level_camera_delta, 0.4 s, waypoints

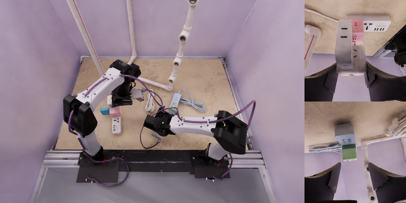R 100 758 352, 17 72 67, -89 -17 42, 68. L -201 683 377, -26 97 -3, 13 0 -99, 58. Camera 855, 0 88 48, 100 0 0

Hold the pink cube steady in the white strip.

R456479486503518545505 L500500499499500500460
